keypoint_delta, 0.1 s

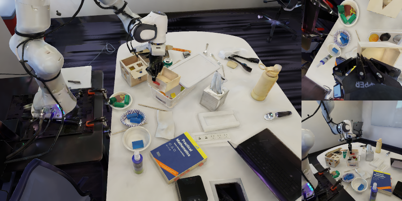R 20 838 833, -7 97 -25, 66 23 71, 5. Camera 1087, 0 78 63, 100 0 0

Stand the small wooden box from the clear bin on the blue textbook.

R511506477505502506498499498
